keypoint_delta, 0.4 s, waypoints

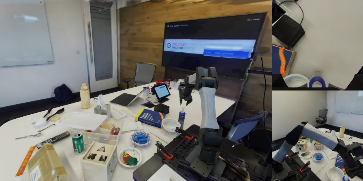R 415 468 989, 7 84 55, 99 1 -13, 45. Camera 678, 1 34 94, 100 -4 0

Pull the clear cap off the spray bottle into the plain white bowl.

R498522494502508487493508488
